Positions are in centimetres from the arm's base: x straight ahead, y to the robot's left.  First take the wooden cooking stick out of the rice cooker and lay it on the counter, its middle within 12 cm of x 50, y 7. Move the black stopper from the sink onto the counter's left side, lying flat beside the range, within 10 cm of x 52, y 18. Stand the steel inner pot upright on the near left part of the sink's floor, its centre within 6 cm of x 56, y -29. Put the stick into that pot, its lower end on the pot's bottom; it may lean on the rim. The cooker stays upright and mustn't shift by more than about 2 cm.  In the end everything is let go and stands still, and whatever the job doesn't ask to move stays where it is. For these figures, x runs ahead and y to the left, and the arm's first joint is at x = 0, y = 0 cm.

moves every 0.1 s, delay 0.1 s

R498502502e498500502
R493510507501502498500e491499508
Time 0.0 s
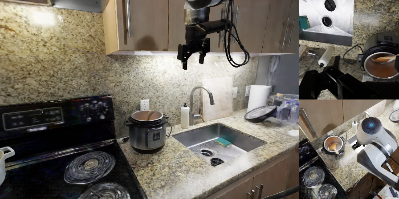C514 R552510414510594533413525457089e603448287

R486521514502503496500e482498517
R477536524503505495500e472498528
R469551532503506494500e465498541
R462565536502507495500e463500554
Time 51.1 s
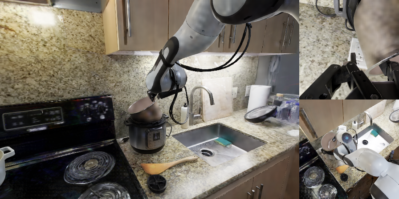C514 R512559475483576563413519454032e562468338

R496501507500499502469
R496500508500499501478
R497501508500499501484
R497501507500499501485
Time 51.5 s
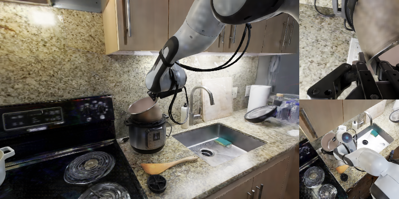C514 R511559475483576563413518454016e562468338

R497501507501499500485
R498500506
R498501505
R498501505
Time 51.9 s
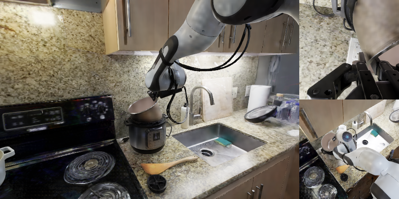C514 R511559475482576562413517453016e562469339

R499501504
R499501504
R499501504
R499501504
R499501504
R499501504
R499501504
R499501504
R499501504
R501495503500501504490
R503490502499501508490
R508479500498501516490
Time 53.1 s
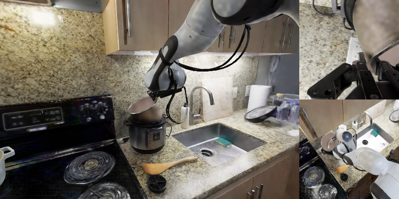C514 R511558476481576562413516453015e564469340

R513468496497501522490
R519459492498500524490
R519457491500500519490
R520455488502500518490
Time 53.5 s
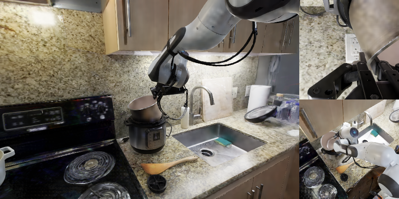C514 R513555478465574558412496453014e574467345

R514465484502501512490
R522477480501498508490
R534486479500495505490
R544490478499493504490
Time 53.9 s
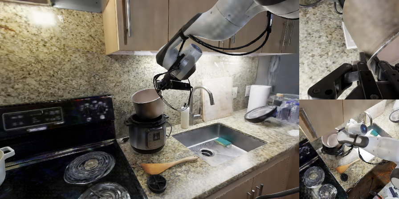C514 R518546478454567558414483451013e586463345

R537492480499495502490
R539493479498494500490
R537495476497493499490
R540497473496491499490
